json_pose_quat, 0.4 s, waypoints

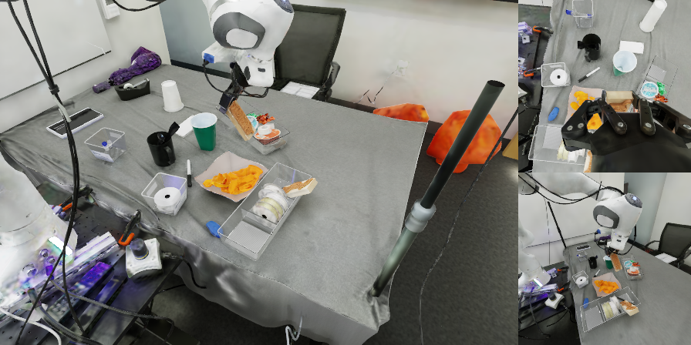R 540 -220 250, 2 48 -87, 100 3 4, 53. Camera -128 -672 717, 65 34 -68, 46 -89 0
{"arm": {"position": [0.540, -0.220, 0.250], "rotation": [0.165, -0.669, -0.700, -0.188], "gripper": 0.053}}

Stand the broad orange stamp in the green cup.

{"arm": {"position": [0.559, -0.164, 0.279], "rotation": [0.268, -0.653, -0.655, -0.269], "gripper": 0.012}}
